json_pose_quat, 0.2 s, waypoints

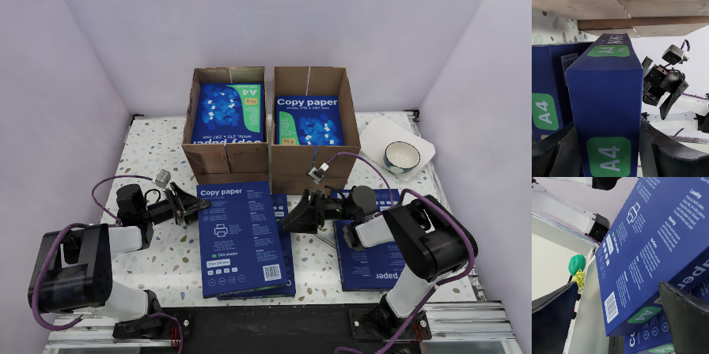R 219 -40 157, -2 100 5, 55 5 -83, 86. L 287 181 116, 50 -84 -19, 0 -21 98, 49. Camera -80 -1 851, 54 1 -84, 0 -100 -2
{"right": {"position": [0.219, -0.040, 0.157], "rotation": [0.696, -0.658, -0.204, -0.202], "gripper": 0.086}, "left": {"position": [0.287, 0.181, 0.116], "rotation": [0.605, 0.753, 0.163, 0.202], "gripper": 0.049}}

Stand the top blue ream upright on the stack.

{"right": {"position": [0.220, -0.040, 0.156], "rotation": [0.695, -0.659, -0.203, -0.205], "gripper": 0.087}, "left": {"position": [0.273, 0.182, 0.169], "rotation": [0.619, 0.734, 0.094, 0.263], "gripper": 0.012}}
